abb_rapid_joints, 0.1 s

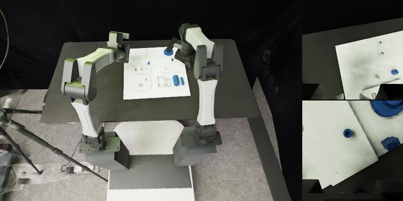R joints 4 131 112 -65 3 -55, 444 -266 46, 9 -6 -99, 85 -52 11, 30. L joints -15 109 77 -12 0 0, 470 122 84, 69 -19 -70, -26 -97 0, 30. Camera -192 2 830, 46 -2 -89, -6 -100 -1
T_ROB_R: MoveAbsJ [4.0,131.5,111.7,-65.0,3.5,-54.9], vmax, fine, tool0;
T_ROB_R: g_MoveTo 29.8;
T_ROB_L: MoveAbsJ [-15.3,108.8,76.5,-12.3,-0.2,-0.1], vmax, fine, tool0;
T_ROB_L: g_MoveTo 30.1;

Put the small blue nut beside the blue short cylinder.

T_ROB_R: MoveAbsJ [4.4,124.5,106.3,-55.4,-0.3,-42.2], vmax, fine, tool0;
T_ROB_R: g_MoveTo 29.4;
T_ROB_L: g_MoveTo 29.8;
